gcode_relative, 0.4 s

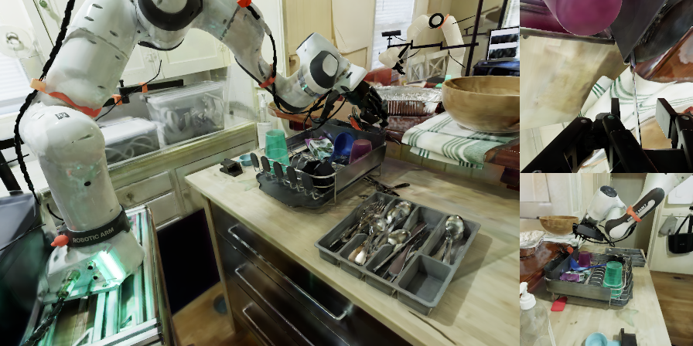R 839 13 218, 65 -25 -72, 68 63 39, 36. Camera 172 -647 495, 30 84 -44, 92 -38 -10

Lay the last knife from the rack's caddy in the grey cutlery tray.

G91 G1 X0.0 Y0.0 Z0.0 A-0.3 B0.2 C0.0 S0.0
